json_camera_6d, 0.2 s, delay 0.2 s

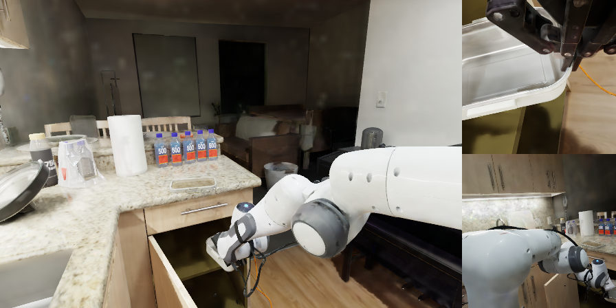R 14 483 994, -12 85 52, 51 50 -70, 5. Camera 356, -3 -97 -25
{"arm": {"position": [0.014, 0.483, 0.994], "rotation": [0.849, -0.188, 0.493, 0.515, 0.500, -0.696], "gripper": 0.005}}

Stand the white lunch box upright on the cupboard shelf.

{"arm": {"position": [0.009, 0.488, 0.993], "rotation": [0.843, -0.194, 0.502, 0.522, 0.517, -0.678], "gripper": 0.000}}
